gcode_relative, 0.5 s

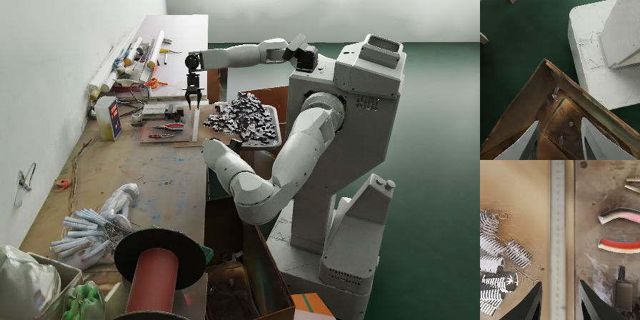R 638 -107 98, -15 35 -93, 92 40 0, 32. L 316 202 19, -11 -56 -82, -97 22 -2, 36. Camera -223 1478 1021, 30 -77 -56, -93 -37 0

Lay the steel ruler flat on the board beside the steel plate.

M2
